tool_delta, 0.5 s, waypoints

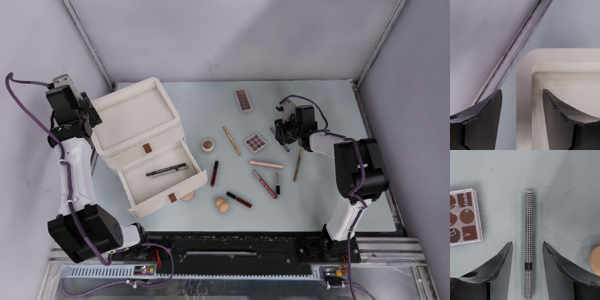R 202 908 611, -36 65 66, 88 1 47, 33. L -462 679 529, -43 51 74, 87 0 50, 44. Camera 949, -2 86 51, 100 2 0

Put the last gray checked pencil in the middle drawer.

R483501517499502500501 L500500500
